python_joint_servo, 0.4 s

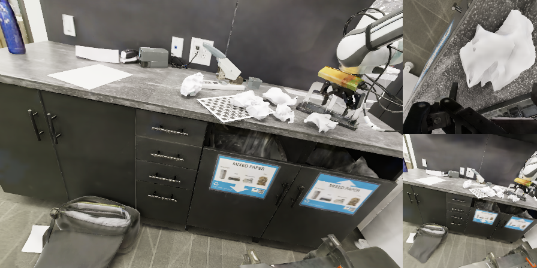R joints -48 32 25 -93 -29 131 62, 636 -357 90, 9 -21 -97, 95 31 2, 88. Camera 28 361 347, 81 -25 -53, -19 -97 17
arm.servo_j([-0.837, 0.564, 0.434, -1.623, -0.506, 2.280, 1.077])
arm.gripper.move(0.088)

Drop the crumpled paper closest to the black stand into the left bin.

arm.servo_j([-0.811, 0.670, 0.389, -1.586, -0.584, 2.375, 1.103])
